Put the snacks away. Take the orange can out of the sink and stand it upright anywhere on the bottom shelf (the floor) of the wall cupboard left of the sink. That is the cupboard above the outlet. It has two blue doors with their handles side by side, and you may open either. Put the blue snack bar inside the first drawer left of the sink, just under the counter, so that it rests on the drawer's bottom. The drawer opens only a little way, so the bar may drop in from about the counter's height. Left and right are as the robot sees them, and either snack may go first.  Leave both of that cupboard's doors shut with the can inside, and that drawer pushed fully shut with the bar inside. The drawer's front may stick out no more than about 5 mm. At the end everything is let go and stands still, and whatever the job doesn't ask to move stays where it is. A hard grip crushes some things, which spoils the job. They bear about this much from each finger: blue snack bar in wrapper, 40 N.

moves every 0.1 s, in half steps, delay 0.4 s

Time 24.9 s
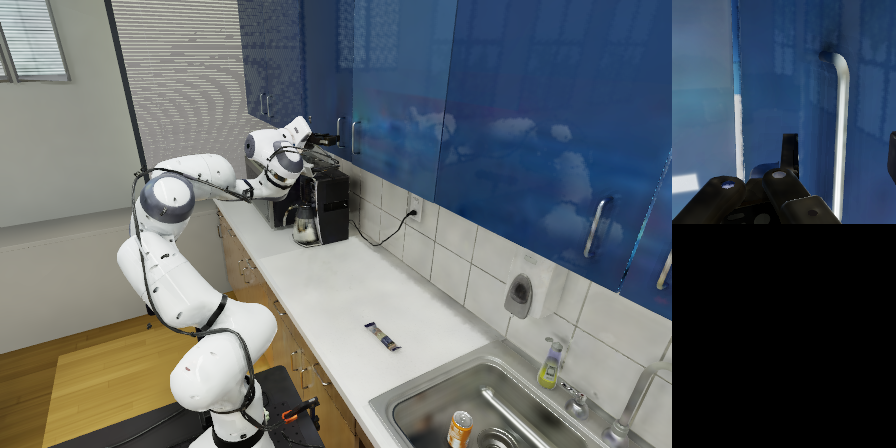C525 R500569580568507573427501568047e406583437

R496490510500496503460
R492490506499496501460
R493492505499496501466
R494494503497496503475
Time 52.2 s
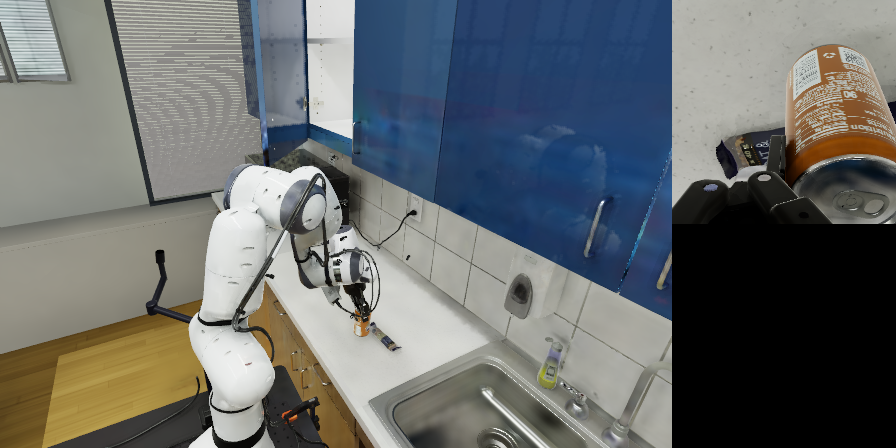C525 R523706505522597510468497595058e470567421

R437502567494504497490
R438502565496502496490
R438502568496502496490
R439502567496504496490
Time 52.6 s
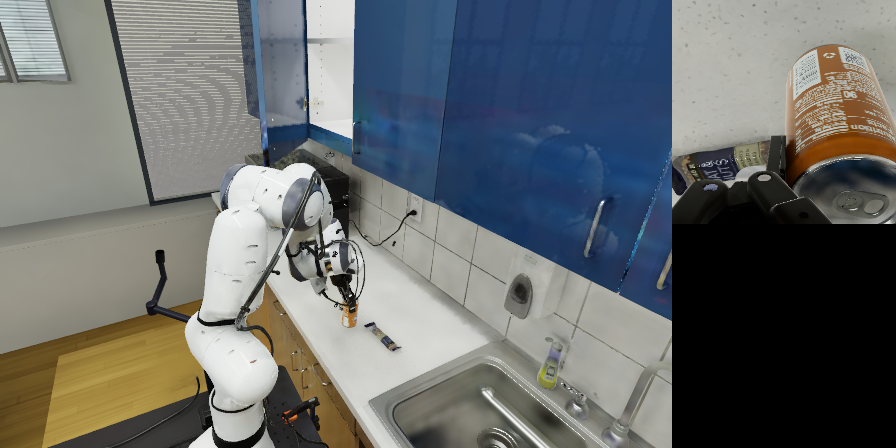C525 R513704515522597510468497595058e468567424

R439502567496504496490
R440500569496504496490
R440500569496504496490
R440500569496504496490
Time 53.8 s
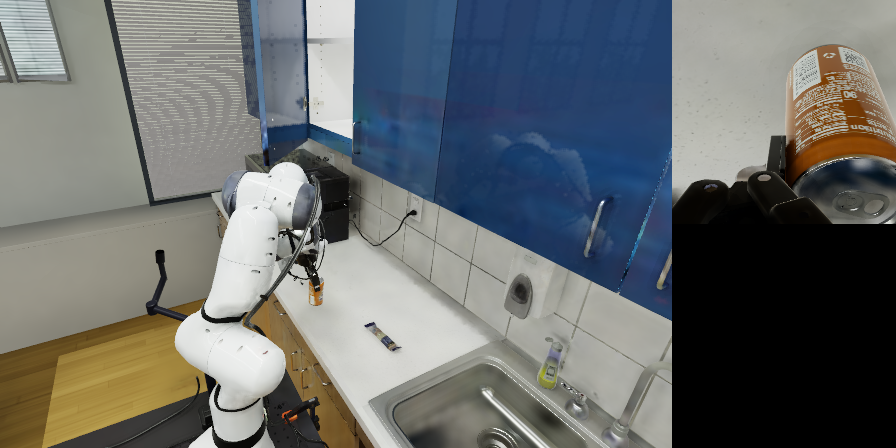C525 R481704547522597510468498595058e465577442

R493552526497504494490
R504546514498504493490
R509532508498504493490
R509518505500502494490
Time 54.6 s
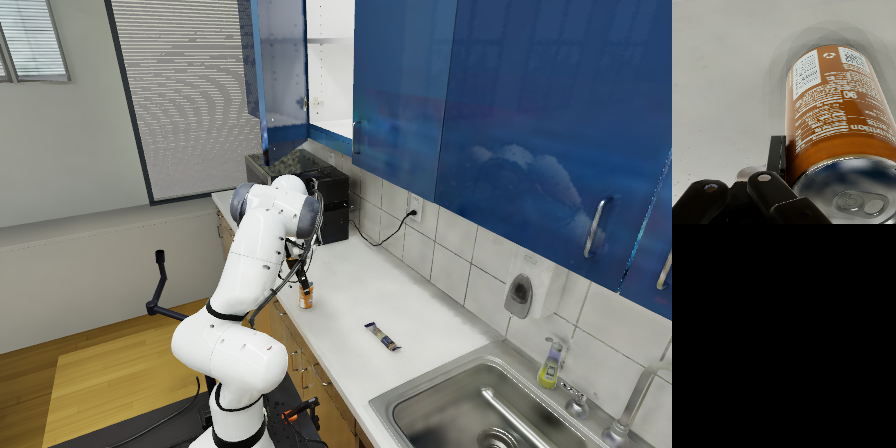C525 R472717558521597508469499595058e465588454

R503502503500502494527
R503502500500502494520
R501506496498502496511
R500506494
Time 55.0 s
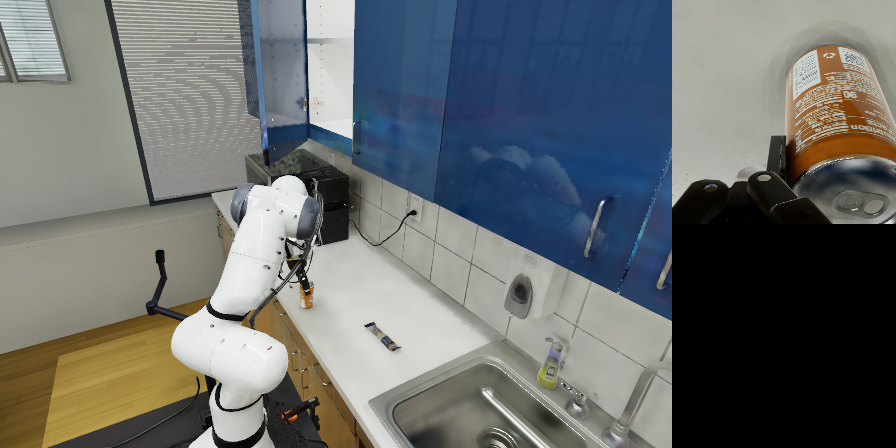C525 R472717558521597508469499595061e465588454

R501504496
R503502497
hold
hold
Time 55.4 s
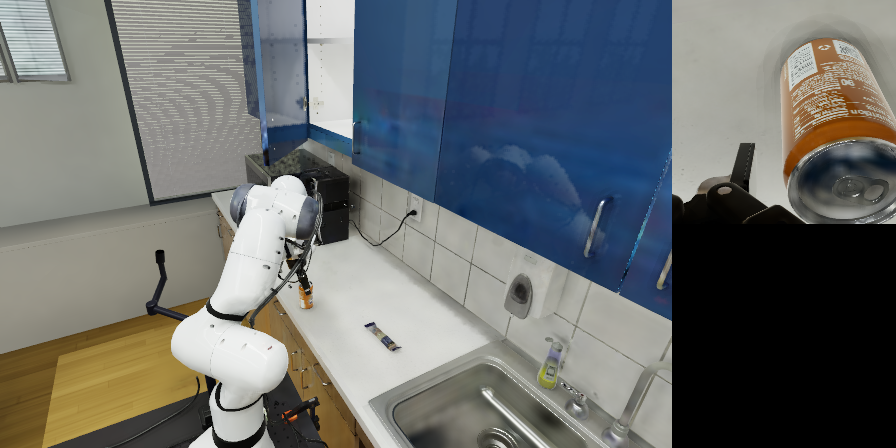C525 R472717559523597509469499595084e465588455

hold
hold
hold
hold
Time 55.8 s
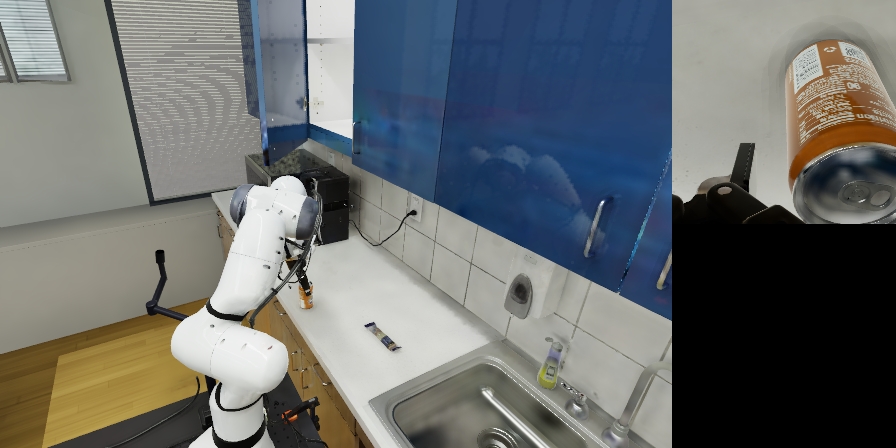C525 R472718558524597508470500595084e465589455

hold
R501502501506500484500
R504504501511500470500
R504506501515500457500
R499506499516500453500
R498506496517500451500
R503504494517500451500
R507504493517500451500
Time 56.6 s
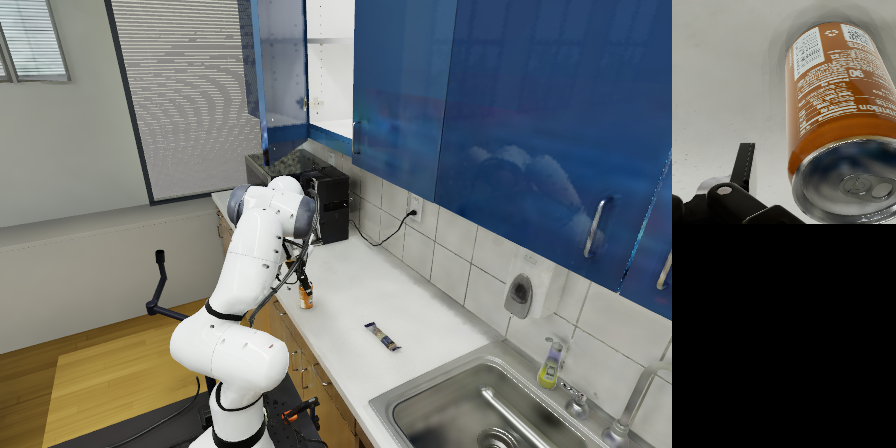C525 R474718559533594510470500595084e462589456

R510506492517500451500
R510508492517500451500
R508510494517500451500
R508512497517500451500
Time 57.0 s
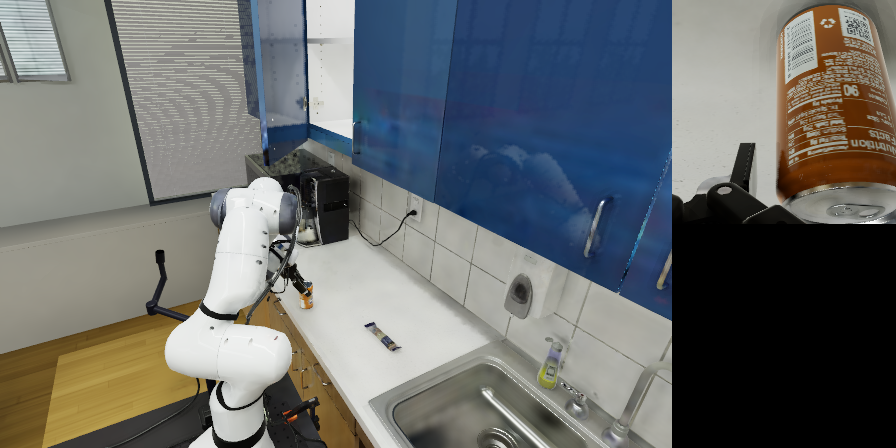C525 R474718560557580518469500595084e451590459

R507512501517500451500
R507514504516500450500
R509516505516500450500
R509518505516500450500
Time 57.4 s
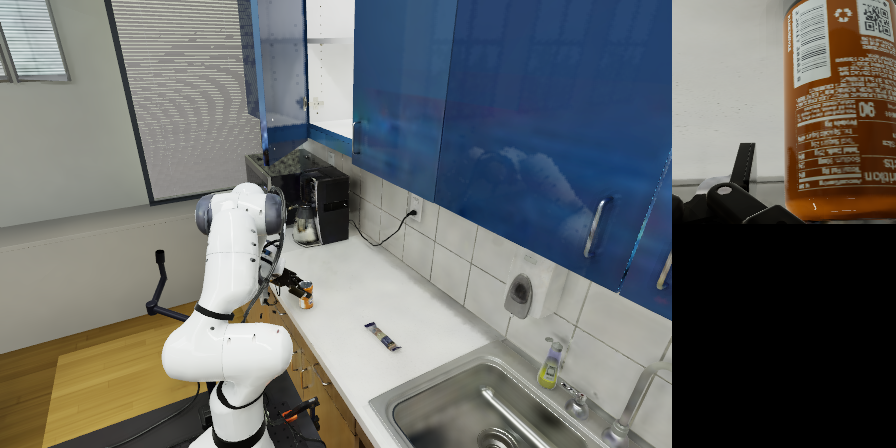C525 R475718560576560525469499595084e441594461

R509518505516498450500
R509518505510498466500
R506518505503500481500
R507514504500500494500
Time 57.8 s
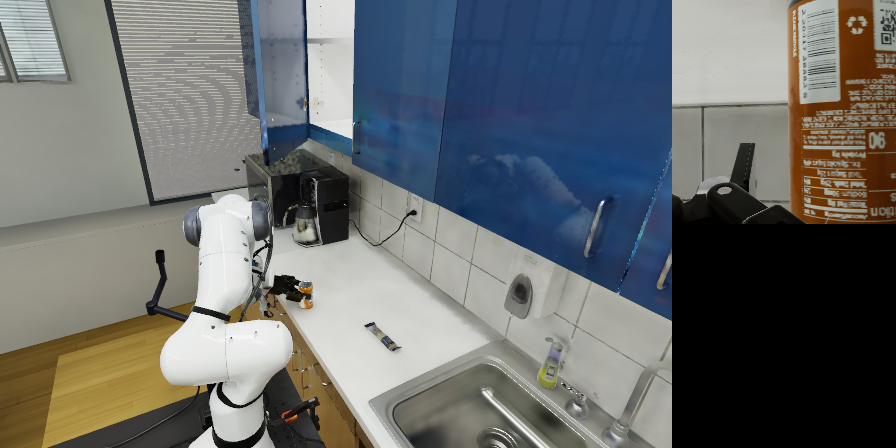C525 R476718559589535529469499595084e432602465

R510506504
R510506498
R508508494
R507510493
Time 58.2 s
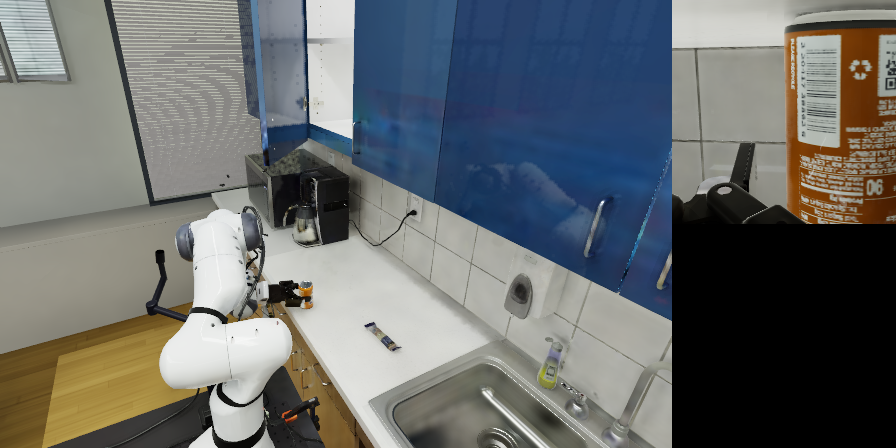C525 R476719560593516532468498595084e425612468

R504512493
R504510493
R503508494
R500506497
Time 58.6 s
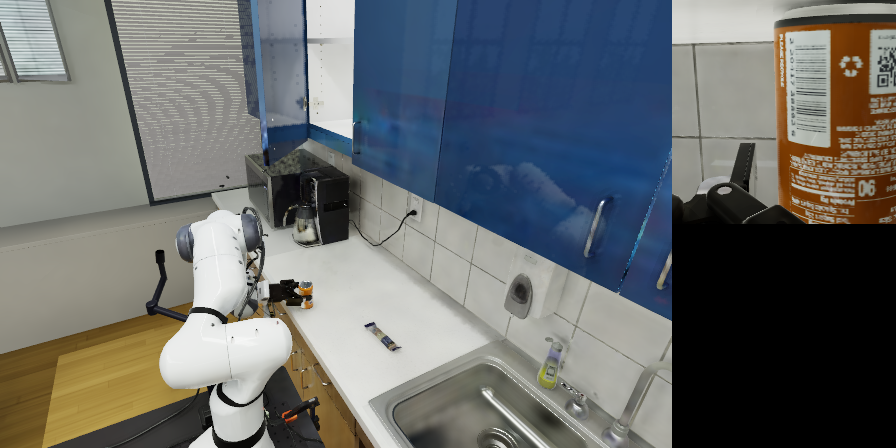C525 R476718561594515532468498595084e425613468

R499504499
hold
hold
hold
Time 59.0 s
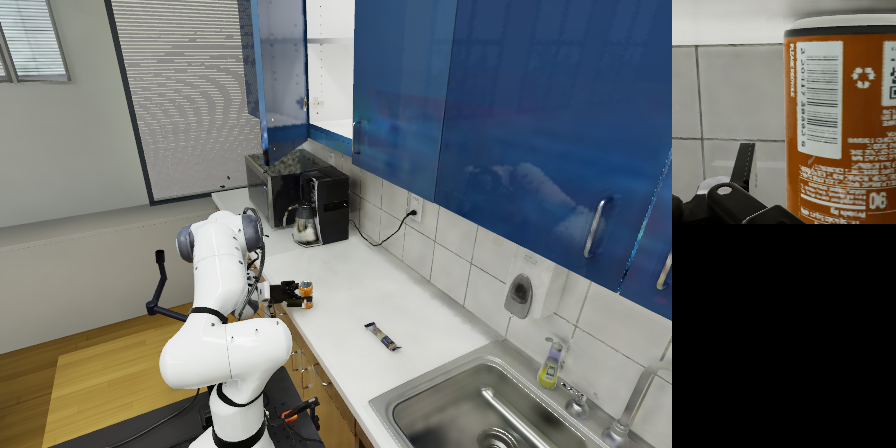C525 R477719560594516531469498595084e425613468

hold
hold
R499496499
R500496500
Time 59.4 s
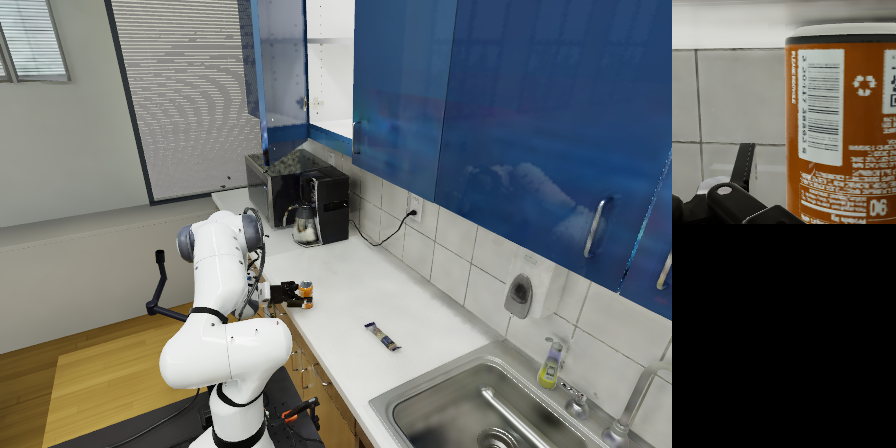C525 R477720560594516531468499595084e425613468

R500496500
R501496499
hold
hold
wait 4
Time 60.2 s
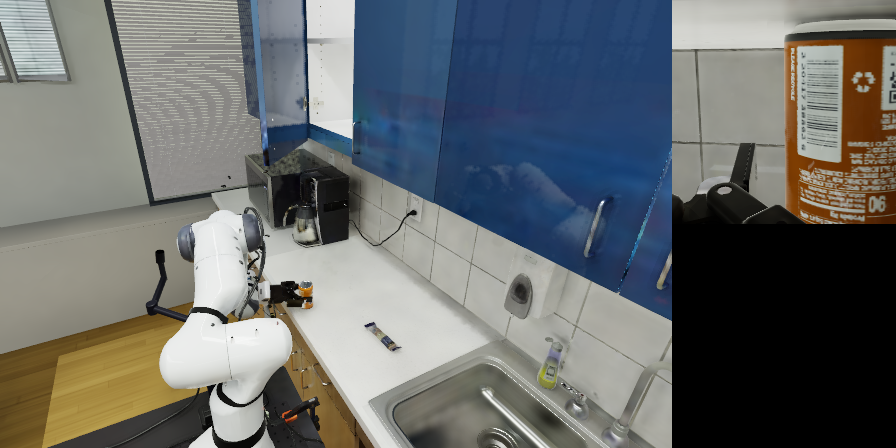C525 R477720560594517531469499595084e425613468

hold
R491500498
R483500495
R484500497501500499460
R490498496501502499460
R496496496501502499460
R498494496501502496460
R498494496501502496460
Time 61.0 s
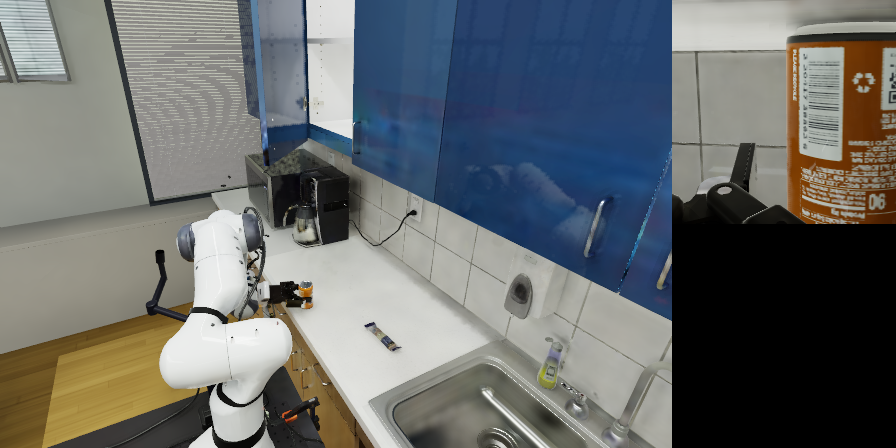C525 R476720560593518531468499595083e425613468

R498494496501502496460
R498494496501502496460
R498494496501502496460
R498496496
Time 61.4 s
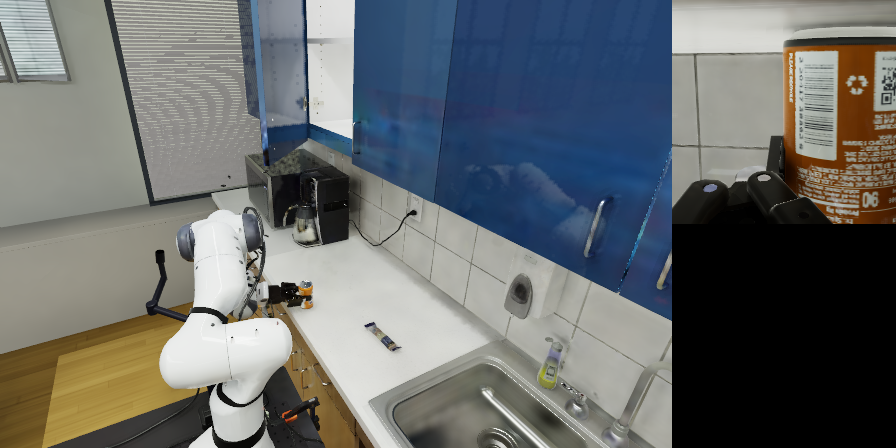C525 R475720560593518532468499595058e425612468

R499496499
hold
hold
R504500504
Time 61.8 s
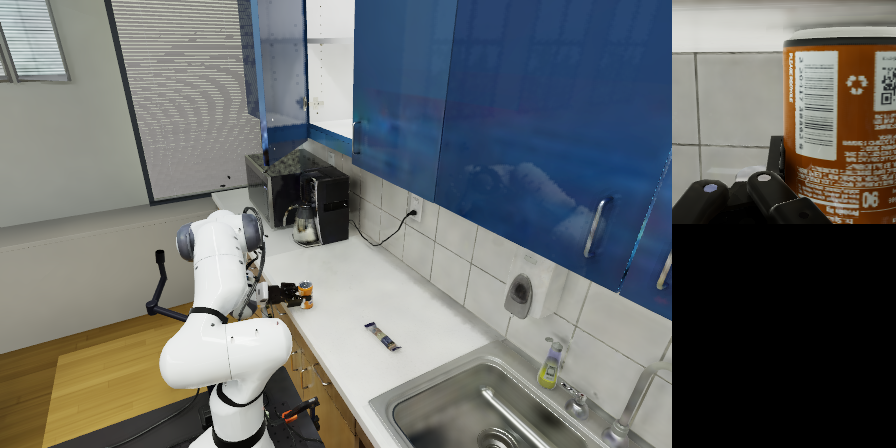C525 R475720560593517532468500595058e425612468

R504500504
R503502506
R502502504
R499502504
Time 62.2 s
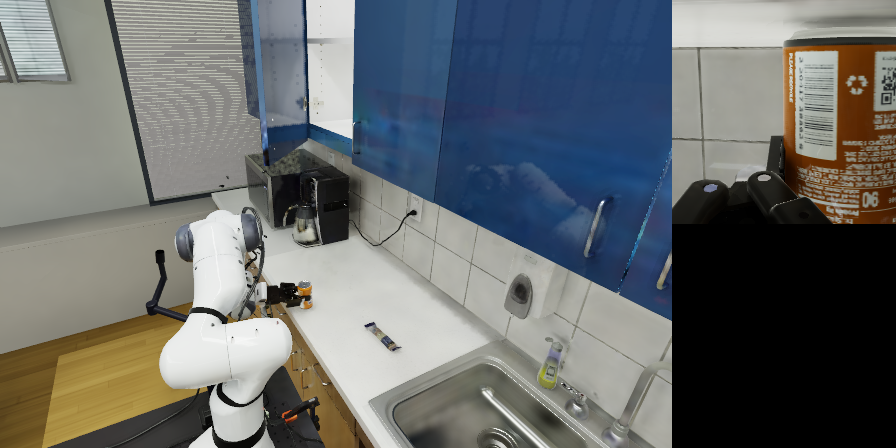C525 R474720559594516531469500595058e424612468

R499502504
R500466506501498501490
R503432506501496501490
R510392509500490503490
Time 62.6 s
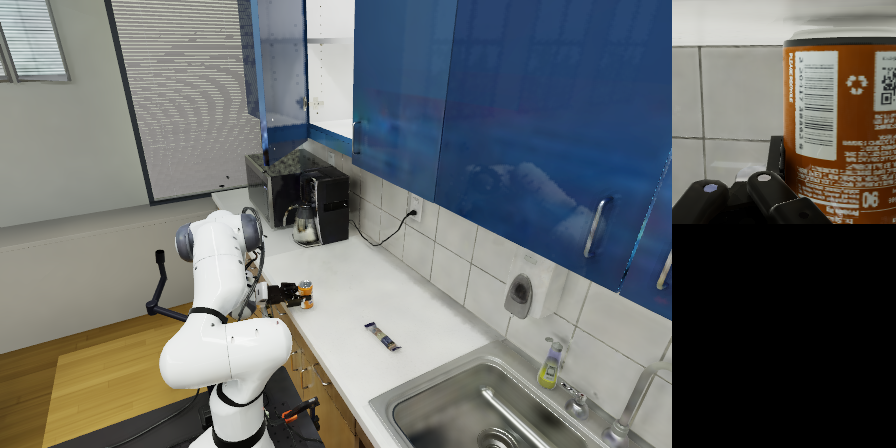C525 R475720559594516531469500595058e424612468

R516360509499482501490
R523340507496474502490
R529334504493466505490
R533334500492464506490
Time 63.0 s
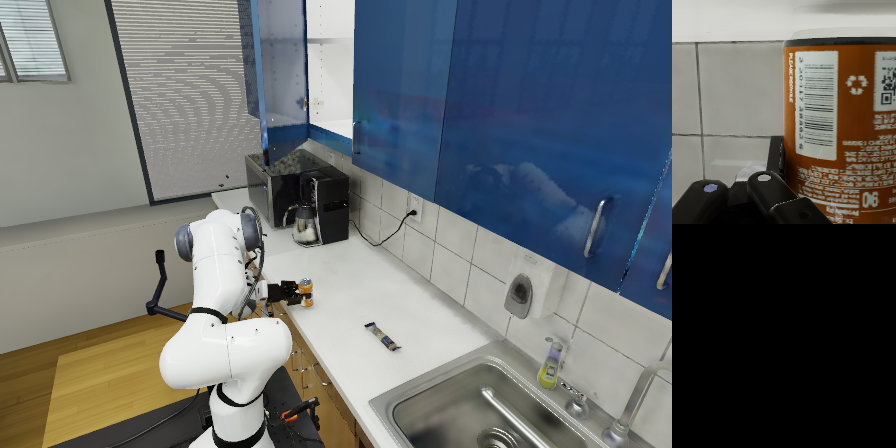C525 R475716561594515531469498595058e425611467

R534336496492462506490
R534338493492462506490
R531340490490462505490
R528342490490462505490
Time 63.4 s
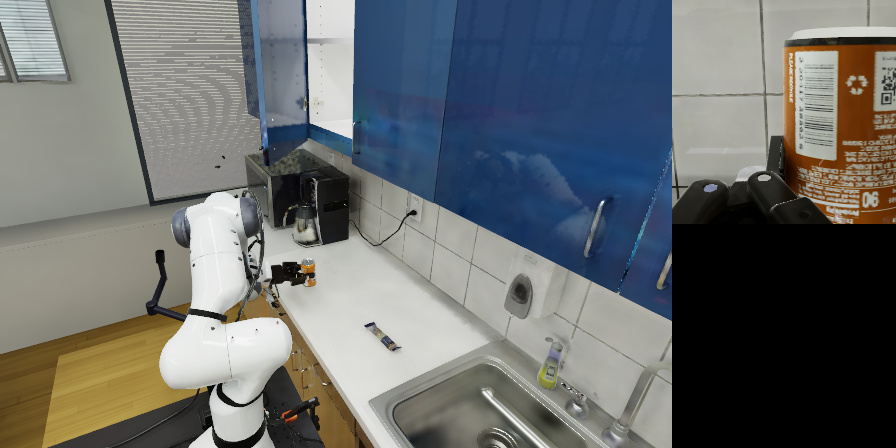C525 R478698565592512538462497592058e427599462

R525344493490460505490
R522344493492462503490
R521344495493464502490
R515344495493468502490
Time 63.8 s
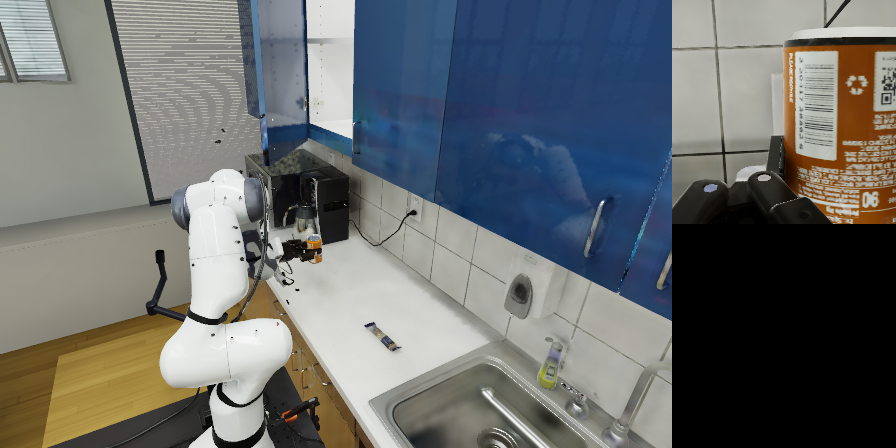C525 R484670570583513554446497584058e435580448

R513344498493468499490
R509344502493472499490
R508342510494472497490
R505342515494476497490
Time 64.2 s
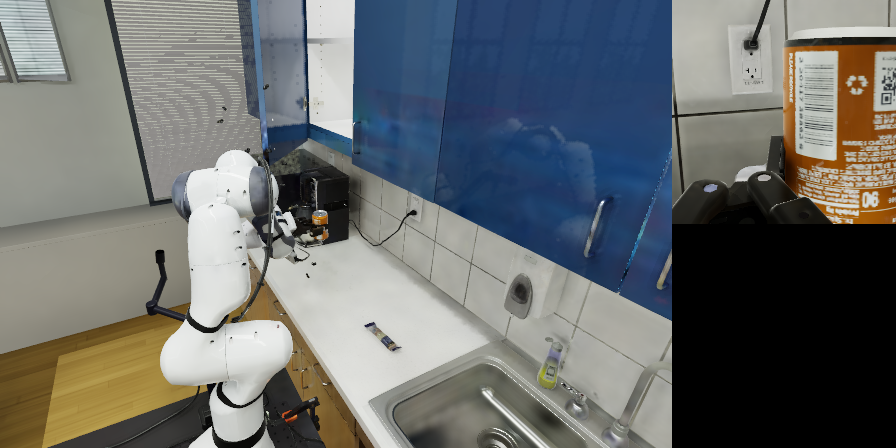C525 R489649573575514564435497576058e442570436

R505342518494478497490
R502344521496482499490
R501344523496484499490
R500344527496486499490
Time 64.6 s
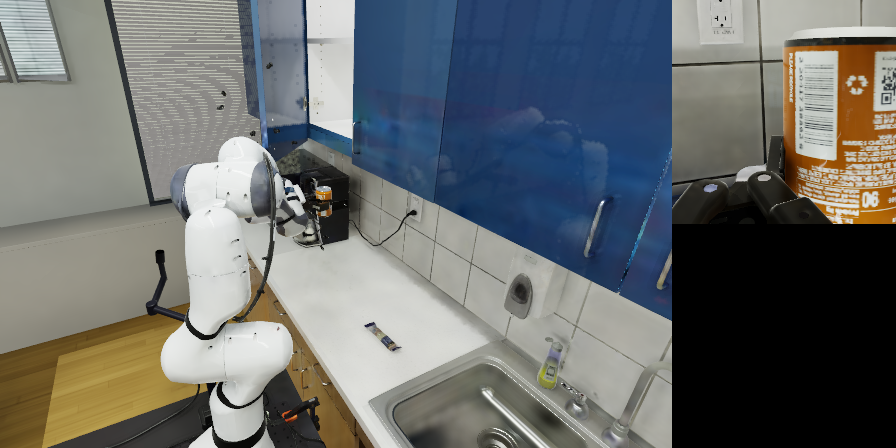C525 R493623575567515573426497568058e448564423

R499344528496488499490
R497342530497488497490
R497340533497490497490
R496340534497490497490
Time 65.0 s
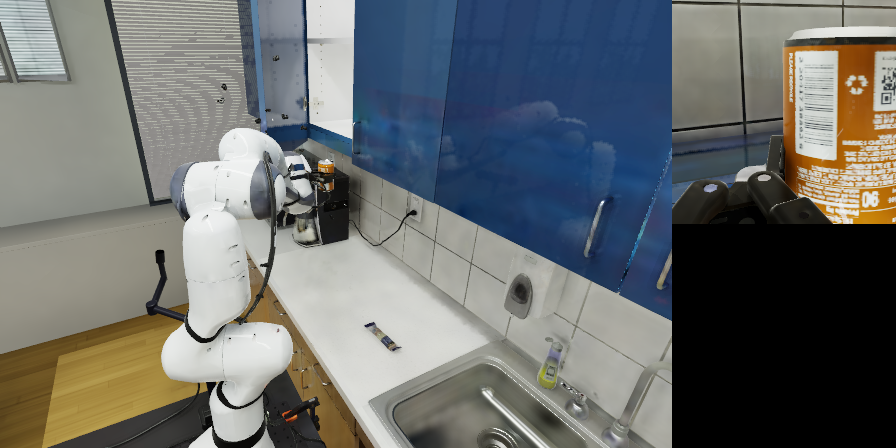C525 R495599578562516577423497563058e449562418

R496340540498490496490
R495364541498488493490
R496388540498490493490
R497430536500490494490
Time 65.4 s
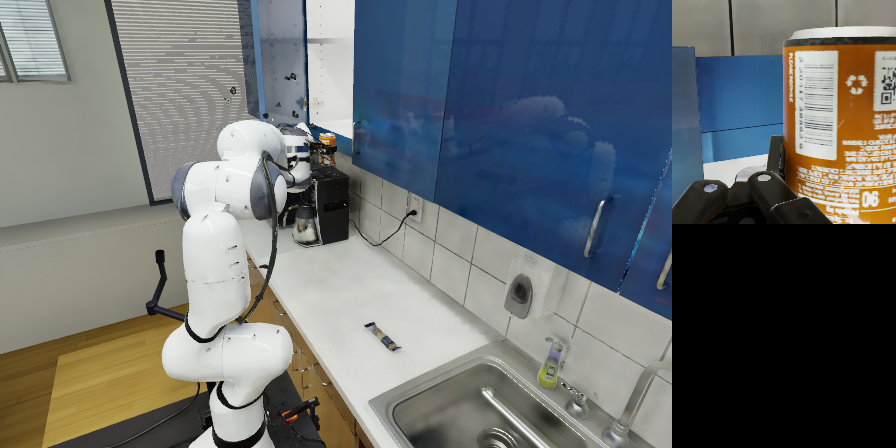C525 R496576581561517577422497562058e450562418

R499462528500492494490
R498482523500494494490
R498490517500494494490
R496488513501494496490
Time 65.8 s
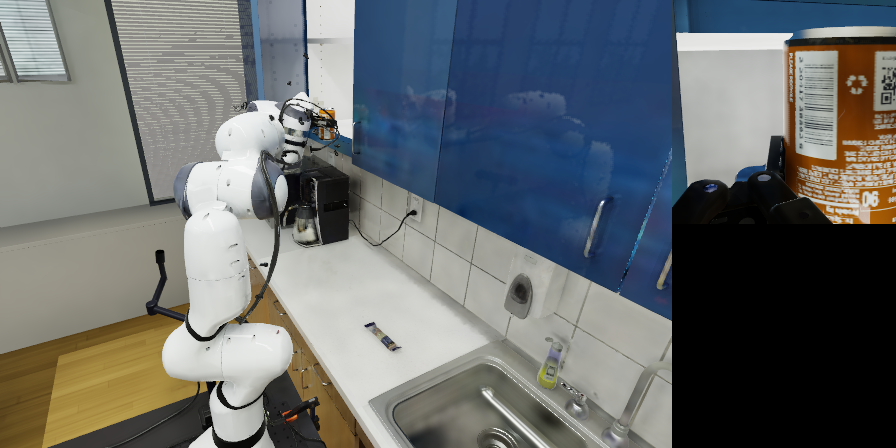C525 R495557584560518578421497561058e450562420

R496486510501494496490
R497488506501494496490
R499492504
R499496501
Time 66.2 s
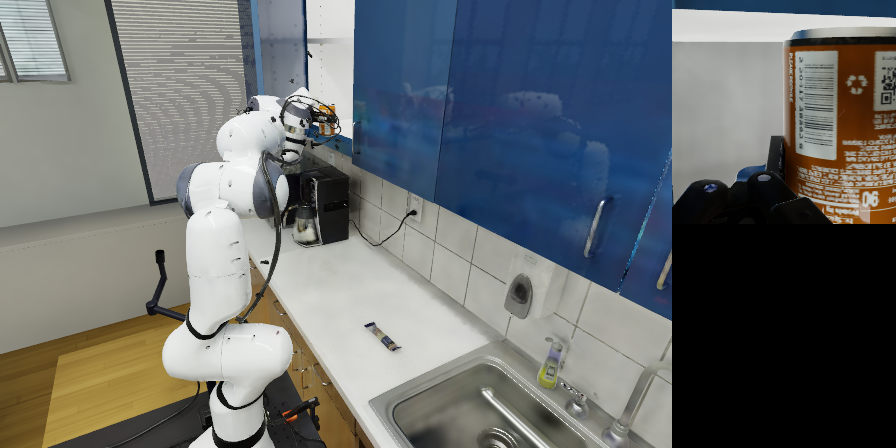C525 R496554586559518578420498561058e450563422

hold
hold
hold
hold
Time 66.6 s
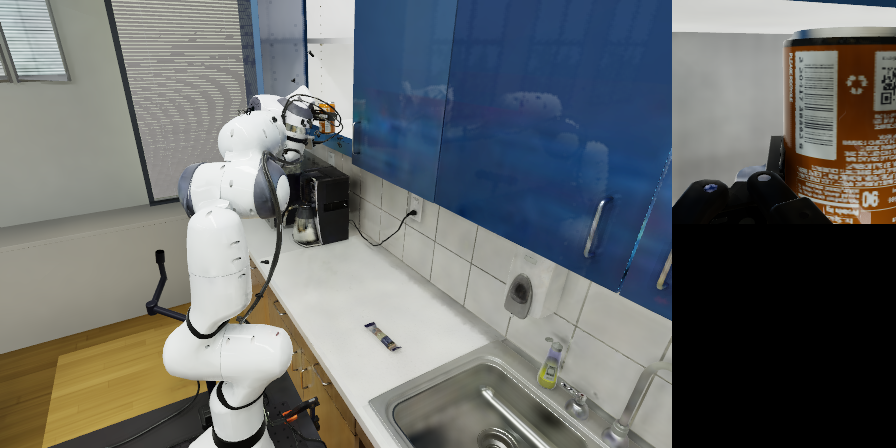C525 R495553587558517580419499559058e451564423

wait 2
R513502528
R524504554
R533504573
R547506588
R553504594
R552500591
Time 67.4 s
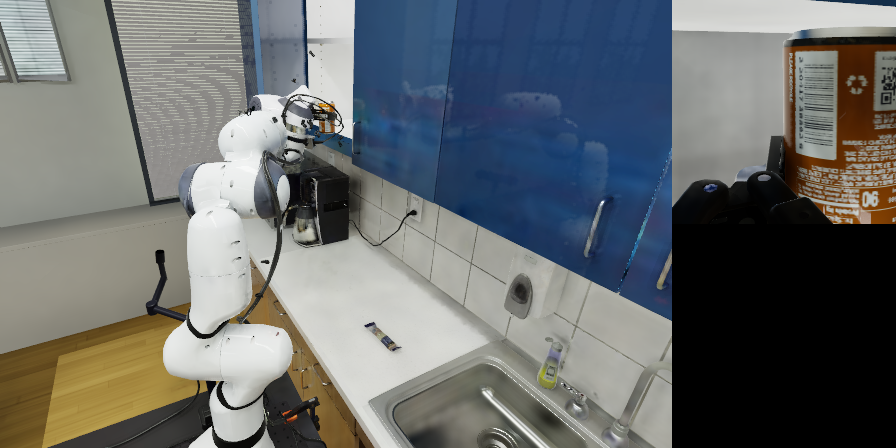C525 R496553588557517580419499558058e451564425

R558496588
R562494586
R563492579
R556496570
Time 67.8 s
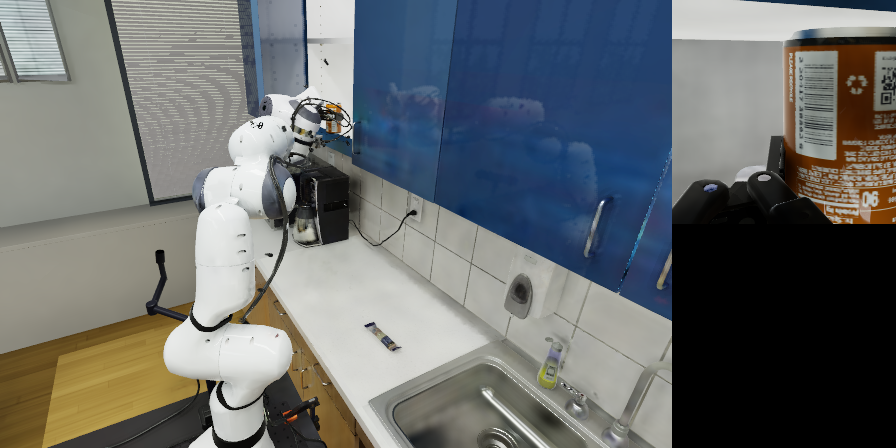C525 R502555598557518580419500558058e453570435

R548500560
R529504543
R514508526
R502508515
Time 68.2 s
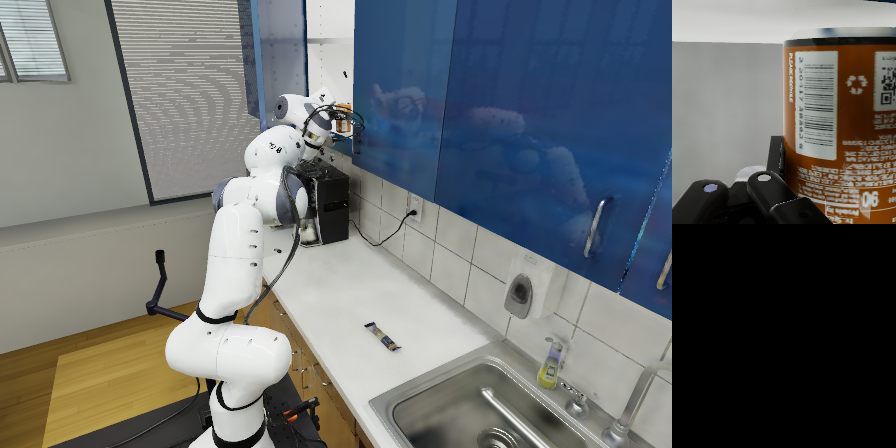C525 R511556609557518580418500558058e458580448

R496506507
R494500503
R494498500
R494498500501504501521
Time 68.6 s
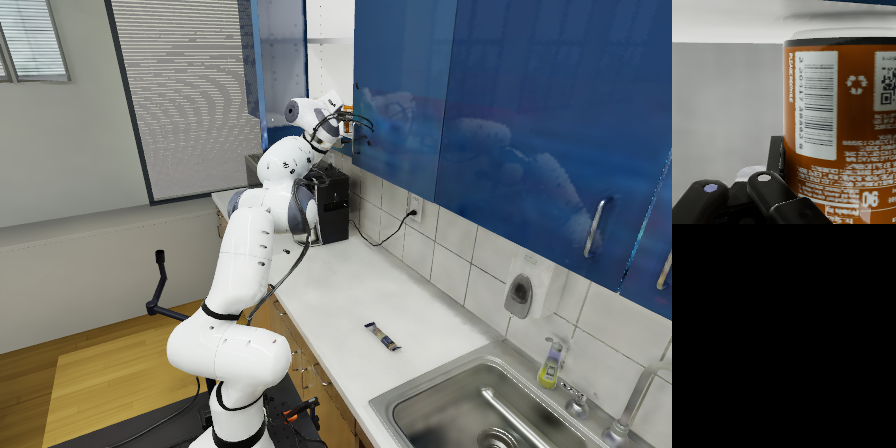C525 R517558614557517581418500557058e463589455

R494498500501504501521
R494498500501504501521
R494502500499504501514
R496508502499504501505
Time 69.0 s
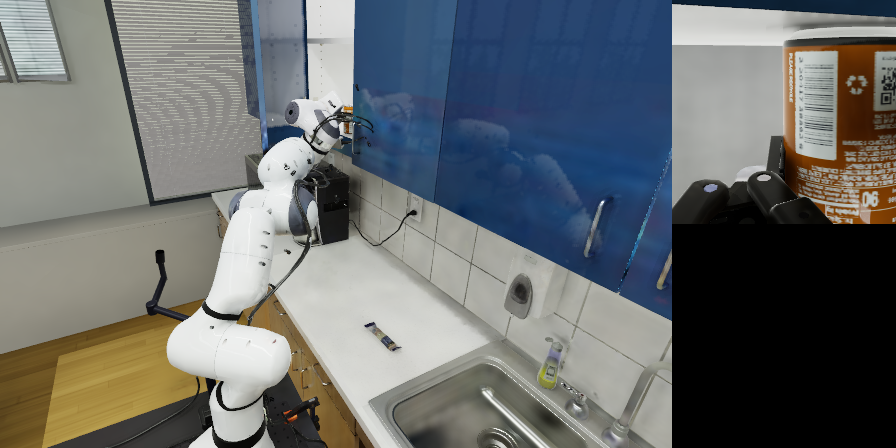C525 R517559615557517581418500557058e463590456

R496512502
R499508501
R503506500
R504500498
